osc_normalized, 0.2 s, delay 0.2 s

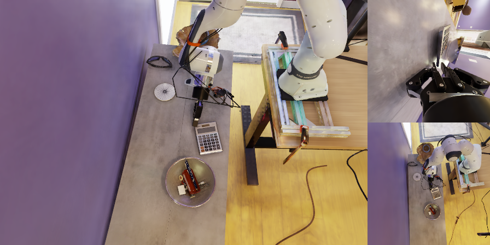R 459 203 27, 16 85 -50, -8 52 85, 23. Camera 502 736 1058, 1 -46 -89, -100 -3 1

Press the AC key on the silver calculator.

[-0.003, 0.004, 0.126, -0.145, 0.033, 0.111, 0.50]
